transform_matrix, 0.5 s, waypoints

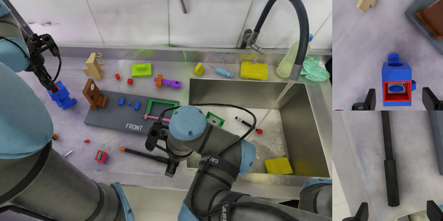R 272 28 309, 3 12 -99, 97 -26 0, 80. L 494 500 397, 0 0 -100, -75 -66 0, 64. Camera 73 10 1020, 47 8 -88, 9 -100 -4
right matrix: 0.258 0.966 0.027 0.272 0.959 -0.260 0.116 0.028 0.119 -0.004 -0.993 0.309; gripper: 0.080
left matrix: 0.663 -0.748 -0.003 0.494 -0.748 -0.663 0.002 0.500 -0.004 0.001 -1.000 0.397; gripper: 0.064

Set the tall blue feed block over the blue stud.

right matrix: 0.198 0.980 0.022 0.269 0.974 -0.200 0.105 0.022 0.108 0.001 -0.994 0.307
left matrix: 0.660 -0.751 -0.002 0.494 -0.751 -0.660 0.002 0.500 -0.003 0.000 -1.000 0.393
